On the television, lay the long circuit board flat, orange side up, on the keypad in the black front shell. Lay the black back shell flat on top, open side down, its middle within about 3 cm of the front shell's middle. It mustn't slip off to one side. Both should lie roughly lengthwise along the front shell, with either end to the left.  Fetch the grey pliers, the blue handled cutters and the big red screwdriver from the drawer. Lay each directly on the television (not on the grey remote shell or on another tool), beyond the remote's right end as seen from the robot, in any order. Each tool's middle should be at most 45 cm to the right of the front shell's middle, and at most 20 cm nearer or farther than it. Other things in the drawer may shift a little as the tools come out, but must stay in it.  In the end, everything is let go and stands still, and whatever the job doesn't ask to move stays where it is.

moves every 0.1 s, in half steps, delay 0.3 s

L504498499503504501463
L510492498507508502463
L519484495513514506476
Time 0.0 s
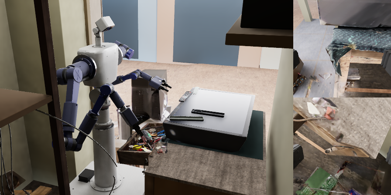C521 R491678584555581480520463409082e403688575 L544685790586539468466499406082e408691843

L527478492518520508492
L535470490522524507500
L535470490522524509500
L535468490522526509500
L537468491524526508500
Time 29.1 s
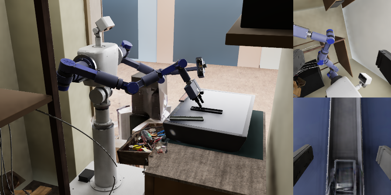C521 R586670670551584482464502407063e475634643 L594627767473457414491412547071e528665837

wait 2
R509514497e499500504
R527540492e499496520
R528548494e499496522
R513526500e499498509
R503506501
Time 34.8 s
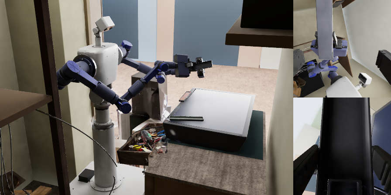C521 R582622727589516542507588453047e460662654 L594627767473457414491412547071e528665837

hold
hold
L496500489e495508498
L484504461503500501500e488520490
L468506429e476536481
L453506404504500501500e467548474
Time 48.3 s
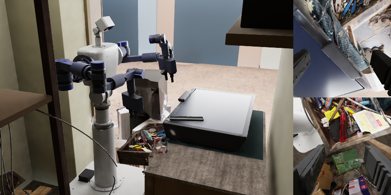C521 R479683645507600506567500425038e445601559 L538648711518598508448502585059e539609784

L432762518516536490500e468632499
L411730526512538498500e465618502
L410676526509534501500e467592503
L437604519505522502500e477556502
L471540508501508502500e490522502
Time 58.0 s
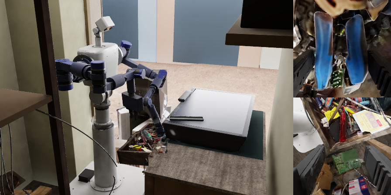C521 R479683645507600506567500425038e445601559 L527745717533592520484485598050e528653782

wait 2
L500496500
L500490500
L502478499
L502470499
L502466499
L502464499
L502474499
L502484499
L500492500
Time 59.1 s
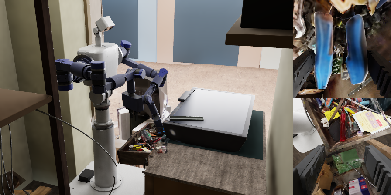C521 R479683645507600506567500425038e445601559 L527739717533592520484485598050e529651782

hold
hold
hold
L500484500
L501468497
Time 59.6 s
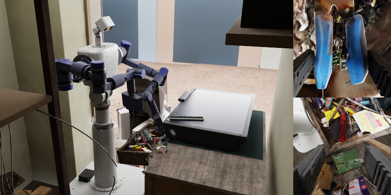C521 R479683645507600506567500425038e445601559 L527736717533592520484485598050e530649782

L501436496496502501490
L501410496494502502490
L502396495494502502490
L501392491
L502390489494502502490
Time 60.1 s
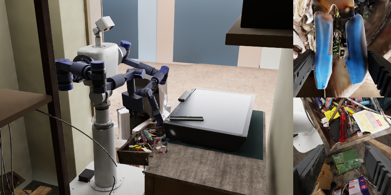C521 R479683645507600506567500425038e445601559 L527726716532593518485486598050e532645783

L503390486494502502490
L504390482494502502490
L507392478494502502490
L506392476494502502490
L508392474494502502490
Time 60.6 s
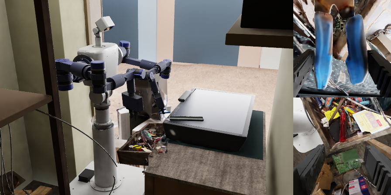C521 R479683645507600506567500425038e445601559 L527698714530594514487490599050e537631784

L519404465494502502490
L532414459494500502490
L547424447494500502490
L559434438
L564440435496500501490
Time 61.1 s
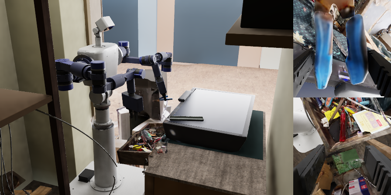C521 R479683645507600506567500425038e445601559 L531671706528596508489495599050e537617780

L563440433494500502490
L560444436
L559446440496500501490
L541460455
L526474472
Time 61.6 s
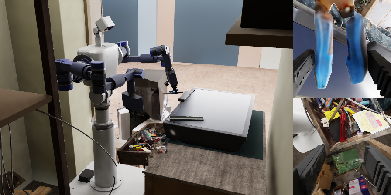C521 R479683645507600506567500425038e445601559 L547654690526596505490498599050e532605770

L510488486
L502496495
L500500500
hold
hold
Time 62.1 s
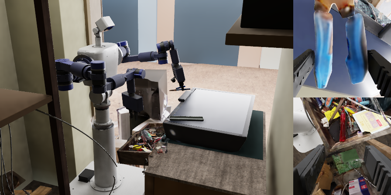C521 R479683645507600506567500425038e445601559 L555647681525597503490500599050e526599762

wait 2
L504522494e498506494
L515572477501500504490e489522483
L528620465e480540467
L535640462e474550463
L536626470499498498490e475546466
L525582482e484532478
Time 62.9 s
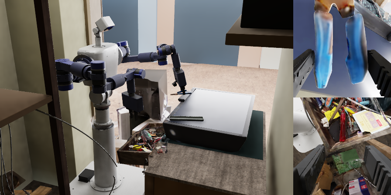C521 R479683645507600506567500425038e445601559 L558657678525597503490499599050e525601759

L511532494e493514492
L499506498
L500500500
hold
hold
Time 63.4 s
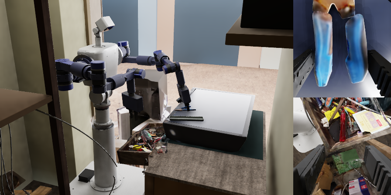C521 R479683645507600506567500425038e445601559 L564678673525597503489499599050e520609753

L500502500499500498514
L500500500499500498511
L500500500500500500505
hold
hold
hold
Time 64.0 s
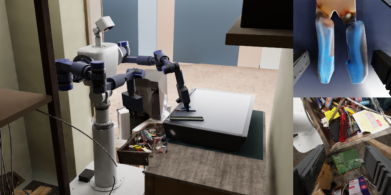C521 R479683645507600506567500425038e445601559 L563678672525597503489500599061e520609753

L498490501
L496480501
L486462514494498500500
L476450528485496499500
L468440552476494498500
L457438569468490499500
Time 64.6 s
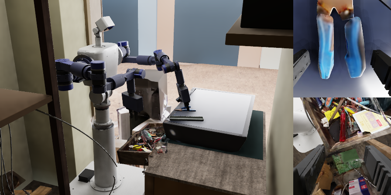C521 R479683645507600506567500425038e445601559 L562676673525597502489501599060e522608756

L456440573468490499500
L457444571468492499500
L470460551476494498500
L481474537485496499500
L491488516494498500500
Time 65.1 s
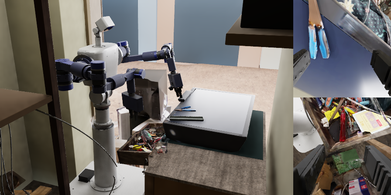C521 R479683645507600506567500425038e445601559 L551661688526594481481525595060e539602785

L499496504
hold
hold
hold
L499508503e501510504
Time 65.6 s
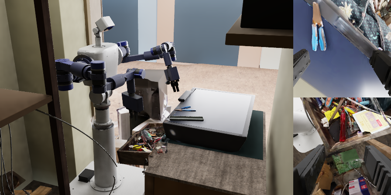C521 R479683645507600506567500425038e445601559 L548656694528592472479534591060e543603798

L497532510e505532509
L492562518501502497500e507562514
L484588525e506590521
L472606534499502498500e500614530
L459616538497502499500e493632539
L447616542494502500500e480642545
L435610545492502501500e466646553
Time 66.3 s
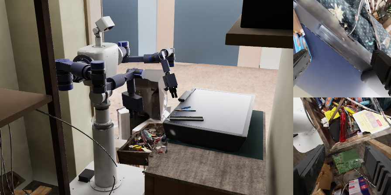C521 R479683645507600506567500425038e445601559 L545670697529591472480535592060e543617802

L426598548488498502500e453644557
L420580548486496503500e441634560
L420564548486494503500e433622561
L423546547484492504500e428606560
L431530544484492504500e431586557
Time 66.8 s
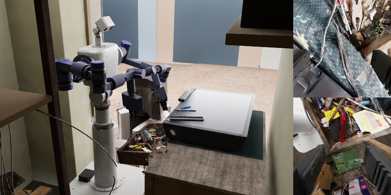C521 R479683645507600506567500425038e445601559 L529697709530588464481542589060e536652814

L444520539487492505500e439566550
L460512529491494503500e452546537
L476506517494496502500e471526519
L490502508e489510506
hold
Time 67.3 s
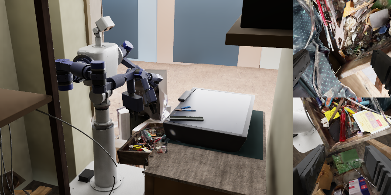C521 R479683645507600506567500425038e445601559 L512705719531584455474553581060e520675827

hold
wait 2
R510532505501502502500e511516507
R529612515501506504500e531554521
R532702523501506502500e545598537
R514750521e544622546
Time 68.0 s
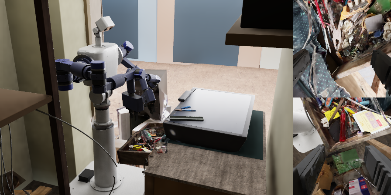C521 R480684645507600506566500425038e445603560 L510706721530583454473554579060e517678830

R489736517498494501500e532616548
R479658512498492501500e519580536
R486564507e505532515
R496512501
hold
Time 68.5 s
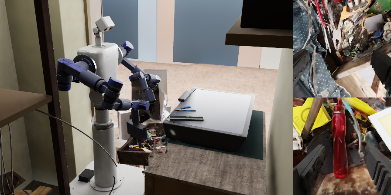C521 R483735649506600506565500424038e454625569 L510706721530583454473554579060e517678830

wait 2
R501504502
R503508501
R503508501
R501508502
R500508500
R500506500
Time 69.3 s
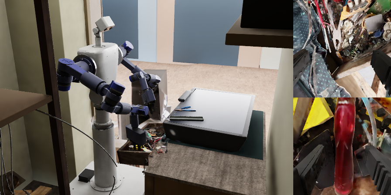C521 R483740649506600506566500425038e455629571 L510706721530583454473554579060e517678830

R503506501
R503506501
R500506500
R500506500499498498500
R501504502
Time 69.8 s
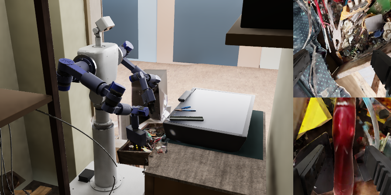C521 R483742650506600506566500425038e455630571 L510706721530583454473554579060e517678830

R501504502
R500504500
R500506500
R500506500
R501504502
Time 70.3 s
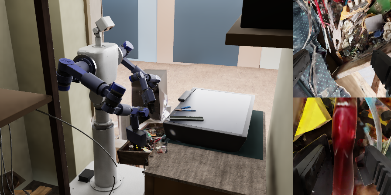C521 R484743650507600506567500425038e455631572 L510706721530583454473554579060e517678830

R501504502
R501504502
hold
R500500500
hold
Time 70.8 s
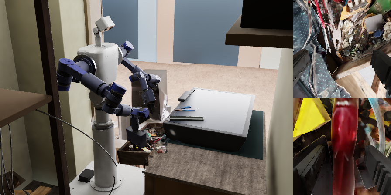C521 R484744650507600506566500425038e455632572 L510706721530583454473554579060e517678830

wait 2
R500502500500500500472 L500500500500500500477
R500500500500500500472 L500500500500500500477
R497498499500500500483 L500500500500500500489
R499498498500500500488
R499500498500500500488
R500500500500500500488
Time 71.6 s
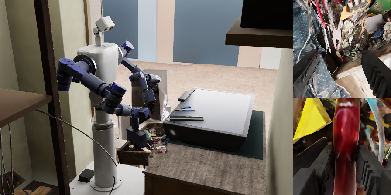C521 R484744650507600506567500425022e455632572 L510706721530583454473554579040e517678830

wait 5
R500492500
R501484502
R501466504
R499452504
R502444506
R503442508
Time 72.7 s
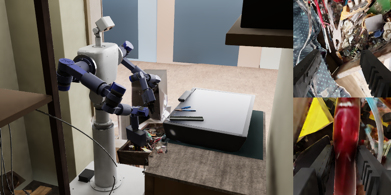C521 R483742651507600506567500425022e455630572 L510706721531583454473554579039e517678830

R502436506500502500490
R504432505500504500490
R509420501500510500490
R510408498500516500490
R514398497500520500490
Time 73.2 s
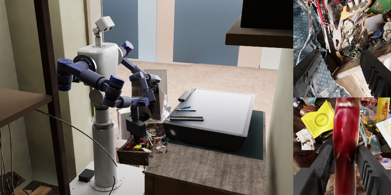C521 R484726652507600506566500425022e456621570 L510706721531583454473554579039e517678830

R514392497498522501490
R513390495498522501490
R514392497500520500490
R518394496500520500490
R522396496501522502490
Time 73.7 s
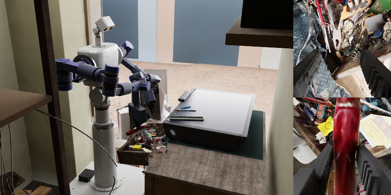C521 R486701652507600504552500415022e455607569 L510706721531583454473554579039e517678830

R542410500500518500490
R563422503500516500490
R579434506500514500490
R587440507500512500490
R590442508500512500490
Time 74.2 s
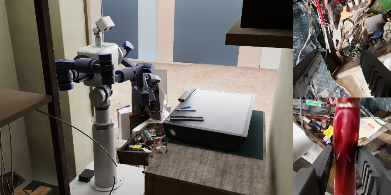C521 R494675651506600503535500406022e454594570 L510706721531583454473554579039e517678830

R590442508500514500490
R590442508501514502490
R590442508501512502490
R590444508500512500490
R588444509498512501490
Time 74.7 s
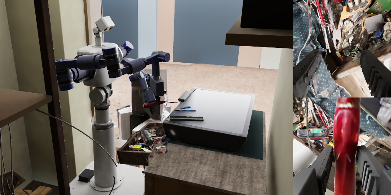C521 R517659652506600502523501403022e461588582 L510706721531583454473554579039e517678830

R584446508498512501490
R580448509500512500490
R558462509500508500490
R537476508500506500490
R517490505
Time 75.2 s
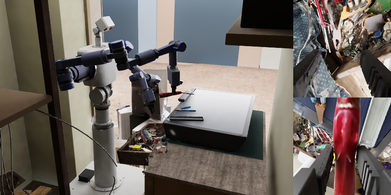C521 R541644653505600501512501401022e468584600 L510706721531583454473554579039e517678830

R503496503
hold
hold
hold
hold
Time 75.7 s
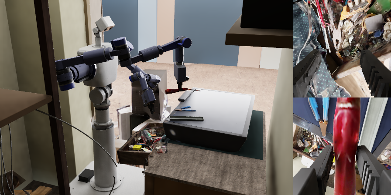C521 R548640654505600501508500400022e471583610 L510706721531583454473554579039e517678830

R503506501e503506501
R512518504500498500490e508520504
R522536507501496497490e514540510
R529554511e519558510
R535568509501498497490e521570518
R533580509e520576520
R529584504e516580522
R524586502e513578523
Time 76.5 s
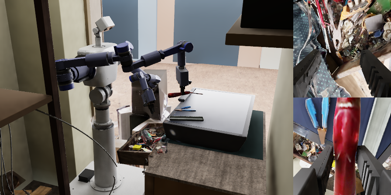C521 R553648655507600501510500401022e474591613 L510706721531583454473554579039e517678830

R516584498501502502490e507572521
R509576497499504504490e505562519
R505560496e502546518
R500536500e501528508
R500514500e501510502
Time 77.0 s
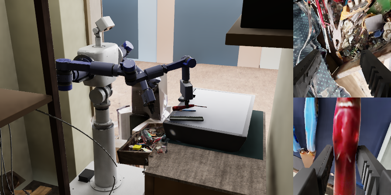C521 R560670655507600501509500400022e477610618 L510706721531583454473554579039e517678830

hold
hold
hold
hold
R500500500500500500515
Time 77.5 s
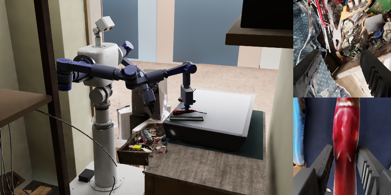C521 R560676655506600501509500400022e477616620 L510706721531583454473554579039e517678830

R500500500501500502515
R500500500501500502508
hold
hold
hold
R499490498
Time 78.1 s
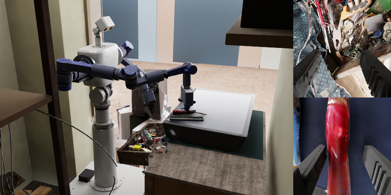C521 R560677655504600501509501400036e478616620 L510706721531583454473554579039e517678830

R497480499
R486464490
R475450479
R457444456
R440442445
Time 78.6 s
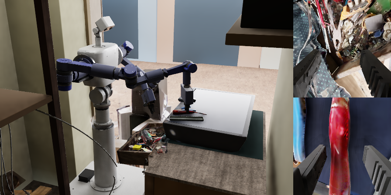C521 R559674655505600501509501400036e477615618 L510706721531583454473554579039e517678830

R432442435
R432444435
R432444435
R430442436
R433444439
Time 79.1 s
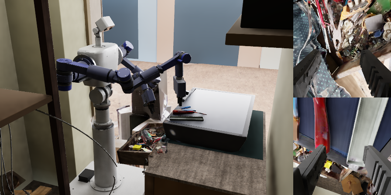C521 R545658643505600501509500400036e473615599 L510706721531583454473554579039e517678830

R438448441
R457462456e468468446
R473474472e472464459
R486486486
R496496495
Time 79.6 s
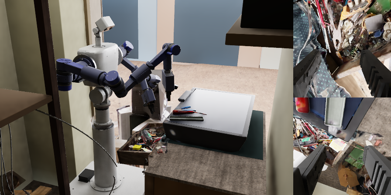C521 R528644628505600501509501400036e465613582 L510706721531583454473554579039e517678830

hold
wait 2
L506514487e505496492
L526552459503496497500e515490471
L550594431505492492500e524482449
L567618421506494487500e530474436
